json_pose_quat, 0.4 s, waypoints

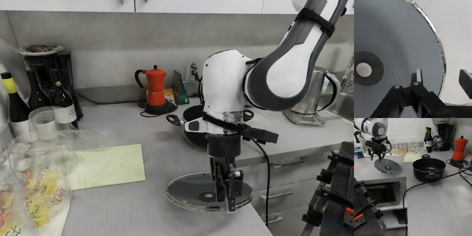R 379 314 109, -31 27 -91, -71 58 41, 55. Camera 254 653 509, 56 -69 -47, -77 -64 2
{"arm": {"position": [0.379, 0.314, 0.109], "rotation": [0.085, 0.418, -0.884, -0.194], "gripper": 0.055}}

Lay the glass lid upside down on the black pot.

{"arm": {"position": [0.379, 0.315, 0.101], "rotation": [0.086, 0.419, -0.884, -0.187], "gripper": 0.001}}
